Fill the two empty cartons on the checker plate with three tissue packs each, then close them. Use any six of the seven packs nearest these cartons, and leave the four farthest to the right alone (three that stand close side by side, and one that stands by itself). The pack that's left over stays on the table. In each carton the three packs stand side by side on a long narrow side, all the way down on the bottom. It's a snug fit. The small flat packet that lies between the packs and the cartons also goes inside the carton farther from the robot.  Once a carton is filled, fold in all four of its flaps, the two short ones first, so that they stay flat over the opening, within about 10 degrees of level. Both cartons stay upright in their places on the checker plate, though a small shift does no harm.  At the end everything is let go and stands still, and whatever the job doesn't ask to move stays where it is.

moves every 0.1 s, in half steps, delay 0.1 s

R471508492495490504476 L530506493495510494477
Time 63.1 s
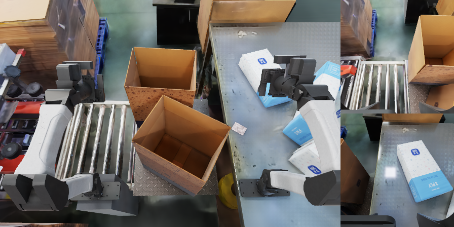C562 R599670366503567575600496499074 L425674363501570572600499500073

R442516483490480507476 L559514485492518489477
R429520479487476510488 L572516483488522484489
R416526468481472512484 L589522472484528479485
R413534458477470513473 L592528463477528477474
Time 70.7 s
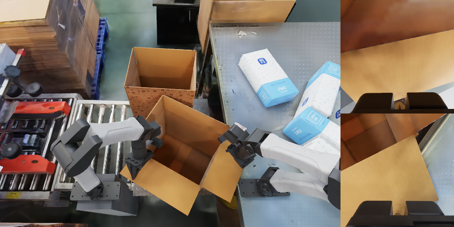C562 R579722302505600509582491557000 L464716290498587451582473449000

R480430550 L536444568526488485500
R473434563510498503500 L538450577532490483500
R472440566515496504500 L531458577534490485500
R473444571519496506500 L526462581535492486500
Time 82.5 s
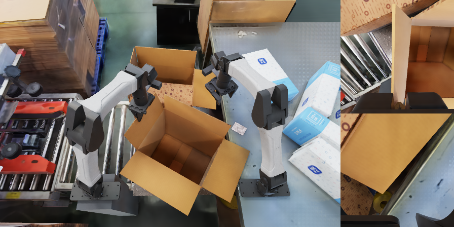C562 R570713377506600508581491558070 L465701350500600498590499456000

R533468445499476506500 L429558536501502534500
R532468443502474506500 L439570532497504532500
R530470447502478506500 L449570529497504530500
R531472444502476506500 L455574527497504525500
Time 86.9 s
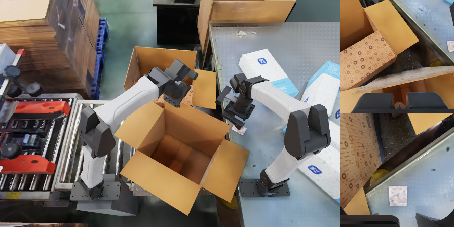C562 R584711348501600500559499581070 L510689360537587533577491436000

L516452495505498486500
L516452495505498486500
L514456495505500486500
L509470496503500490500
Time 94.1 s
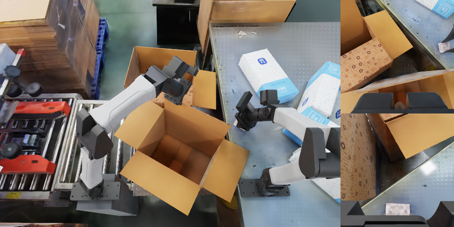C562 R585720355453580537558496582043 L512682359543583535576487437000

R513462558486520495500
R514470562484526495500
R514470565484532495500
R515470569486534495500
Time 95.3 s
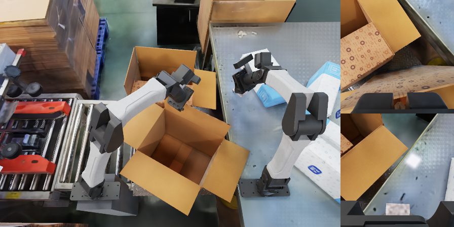C562 R587711397469582549582497557043 L514700361534590526577488438000

R489502571493540500500 L555490589529494478500
R488510567493540500500 L552496596531492479500
R486514568494540502500 L548510597528490481500
R486516568494540502500 L543524593525490483500
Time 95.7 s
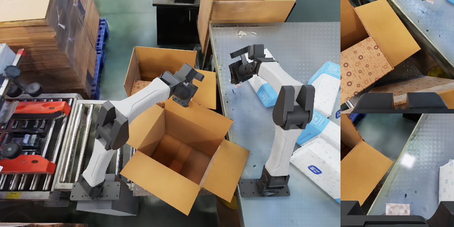C562 R585713412476581554590497544043 L521702369540585533577487437000

R484524565494540502500 L539538588523490487500
R484532562497538502500 L536544583522490489500
R484536555495536504500 L531544577520490490500
R491546542494526502500 L527552572518492491500
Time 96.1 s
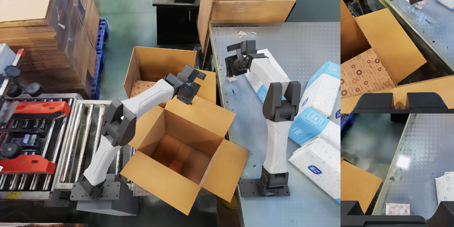C562 R582718425483580558595498530043 L526711377543582538578488438000

R497552535494516499500 L524560567517492492500
R501538514493510498500 L518542557515492494500
R501518504493508498500 L511518547515492494500
R500510497493508498500 L507494540515492494500
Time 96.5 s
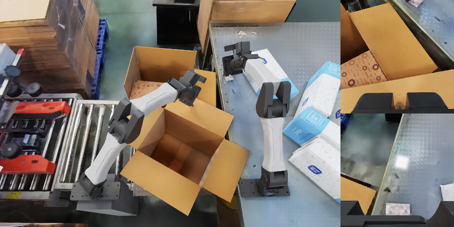C562 R581725431486580559597499525043 L528721382543581539578488439000

R502510493493508498520 L506468538516494491500
R502510489492508499520 L504452535516494491500
R499512488492506499513 L503430533517494490500
R493512488491504502500 L503408533519494488500
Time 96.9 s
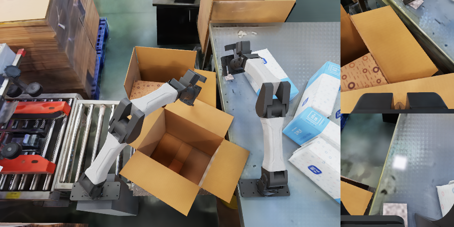C562 R583725432488580559597498523064 L529721383544580541578488439000

R494490479493502500500 L501414532519494488500
R494474472 L498422527516494491500
R495462466 L494432522514494492500
R495462466 L494434522514494492500
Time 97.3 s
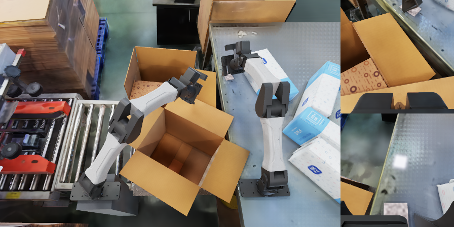C562 R582725432489580559598499521062 L530718384545578543578488439000

R495452461 L494434522514494492500
R495444464 L494434522514494492500
R496438465 L494440519512494493500
R499434473 L496456515511496494500
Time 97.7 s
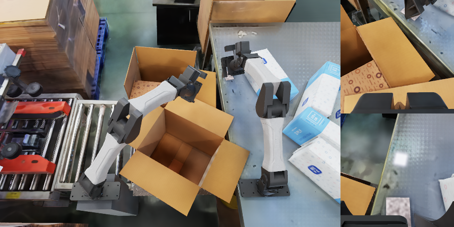C562 R582725429489582556598499521062 L530714385546576545579489439000

R501428479 L500480507505498496500
R501424484507500500500 L502504503
R500418487510500500500 L502518499
R500416490511500502500 L502520499
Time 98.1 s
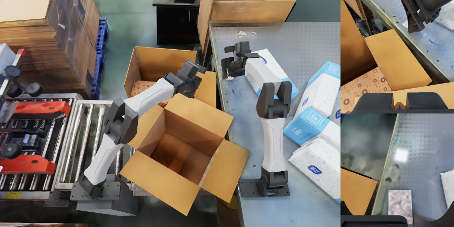C562 R582724425489584552598500521062 L529707387547573549579489440000

R500422493511500502500 L502520499
R500428497511500502500 L502518499
R499434498511500502500 L500518497
R500438497510498500500 L500520497
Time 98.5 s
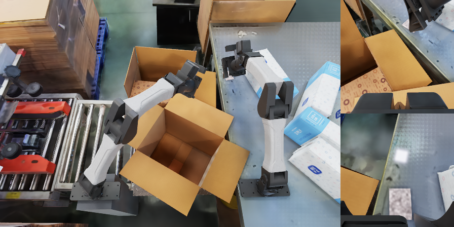C562 R582722425489584553598500521062 L530707387547573549579489440000

R499438498510498500500 L500520497
R499438498510498500500 L499520496
R500440500511498502500 L499520496
R500448503510498500500 L499520496
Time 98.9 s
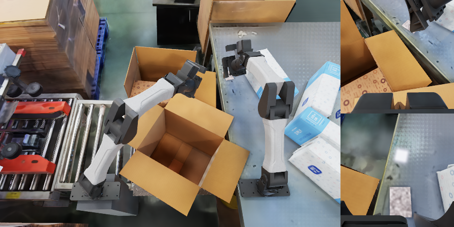C562 R582720424489584553598500521062 L530707387548573550579489440000

R499466506508498501500 L499518496
R499488506 L498516497
R500506503 L499510498
R500510503 L499504498
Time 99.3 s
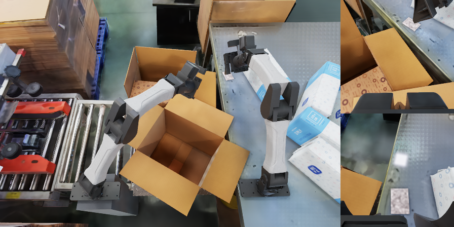C562 R582713424488582557598499521062 L530709387547574549579489440000

R500510503
R500510503
R500510503
R501508502
R500508503
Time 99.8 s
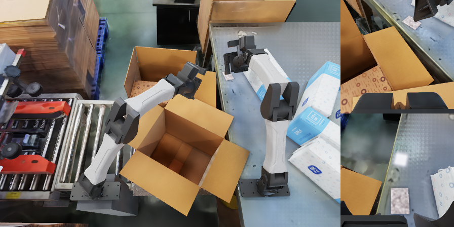C562 R582713424488582556598499521062 L529710387547574549579489440000

R501506504
R499504506
R501504504
R500504503
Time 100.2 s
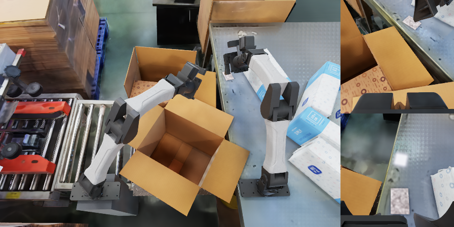C562 R582713424488581557598499521062 L529710387547574549579489440000

R501504502
R500506500
R500506500
R500504500
R500506500
R500506500
R500504500
R527494489496506498484
R553482480495512496484
R571472471492516496494
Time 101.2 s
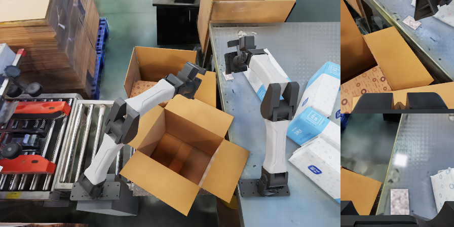C562 R582713424488581557598499521045 L529710387547574549579489440000

R589462458491520494490
R599448448491522494482
R595434443491522494495
R589420442495522494488
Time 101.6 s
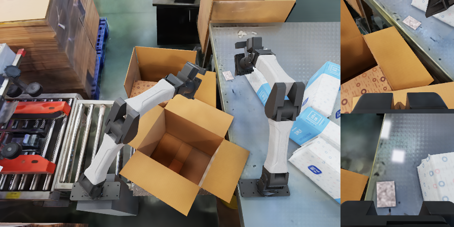C562 R594714420494585553599499513031 L529710387547574549579489440000

R587416439495522494481
R583422434494522492500
R584430429492524493494
R585438423490524493487
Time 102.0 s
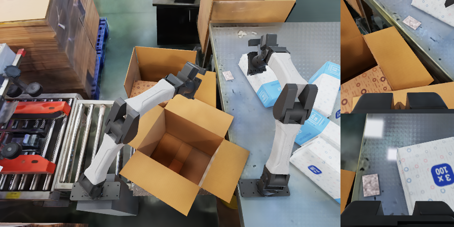C562 R604706416499585553600498506007 L529710387547574549579489440000

R580442420488524494500
R578440418488524494500
R575438413488524494500
R571440411490524493500
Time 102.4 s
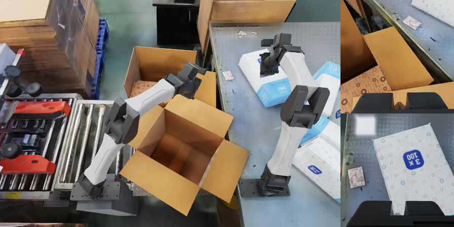C562 R615702408505587549600497496000 L529710387547574549579489440000

R570440407490524493500
R568442404488524494500
R564442406488524494500
R562444400487526492500
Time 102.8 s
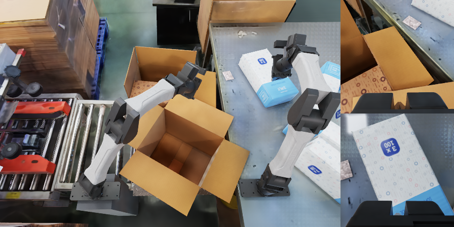C562 R626696398511589544599495486000 L529710387547574549579489440000

R557446394485526494500
R552450393485524494500
R551450391486524495500
R548452388486526495500
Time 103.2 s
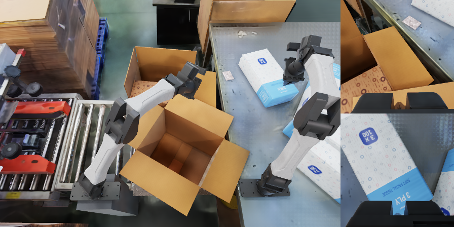C562 R633692388516591539597492478000 L529710387547574549579489440000

R545452388485524494500
R540452387484524495500
R536454385484524495500
R532458383484524495500
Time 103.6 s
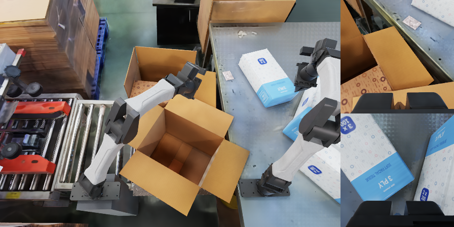C562 R641688376520592532595490469000 L529710387547574549579489440000

R528460378482524496500
R526458375482524496500
R522460380482524496500
R517462377482524496500
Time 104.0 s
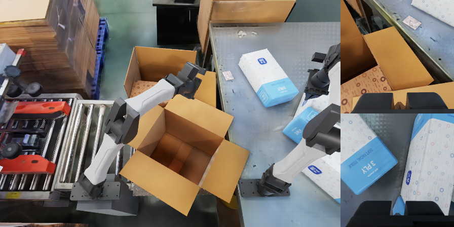C562 R646684363524594524591487460000 L529710387547574549579489440000

R513464375480524497500
R509468376480522497500
R505468374480522497500
R499470373478522497500
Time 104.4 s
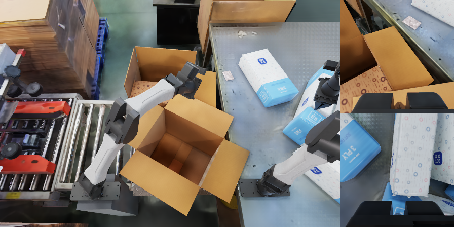C562 R649682349526595515586484452000 L529710387547574549579489440000

R496470375479522499500
R493472375477522500500
R489476376477520500500
R485478381477518500500
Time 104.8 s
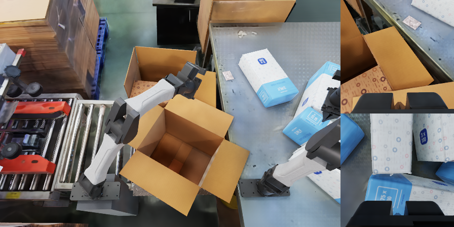C562 R650680333526596504581481444000 L529710387547574549579489440000

R483478405482514499500
R484482416484512499500
R483486425486512501500
R484490426486512501500
